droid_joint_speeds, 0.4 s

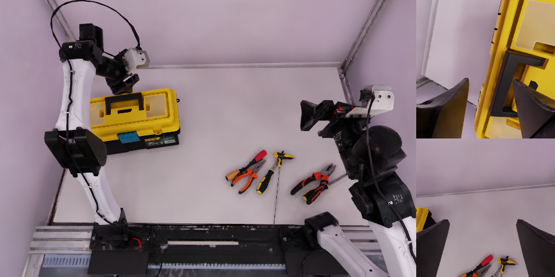R joints 19 37 66 -29 13 13, 233 -256 426, 99 11 -1, 11 -97 -21, 89. L joints 3 115 127 -76 26 71, 458 291 258, 42 -42 -80, -89 -35 -29, 56. Camera -172 -7 975, 50 3 -87, 1 -100 -3

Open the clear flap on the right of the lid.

[0.00, 0.00, 0.00, 0.00, 0.00, 0.00, 0.00, -0.23, -0.45, -0.68, 0.62, -0.38, -1.63, 0.26]
